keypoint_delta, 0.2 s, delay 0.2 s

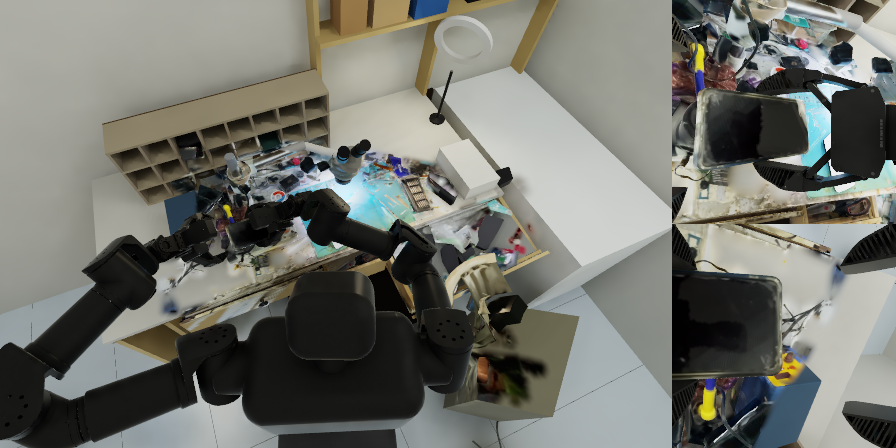R -264 955 543, -71 70 2, -39 -42 82, 80. L -333 891 491, 37 73 58, 40 44 -81, 94. Camera 1145, -1 86 51, 100 1 0

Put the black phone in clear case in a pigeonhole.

R498495501492493513504504487 L502500497499500499502500500
